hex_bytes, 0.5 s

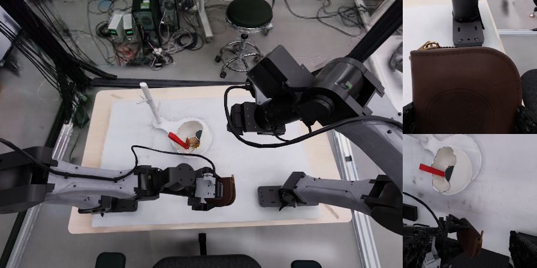R 102 459 220, -35 92 18, 94 33 12, 79. L 43 650 86, 84 55 -5, -7 2 -100, 78. Camera 737, -1 92 40, 100 1 0

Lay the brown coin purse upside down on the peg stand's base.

58373D83C82D6F984B37D9117F577F862A857BA3C8
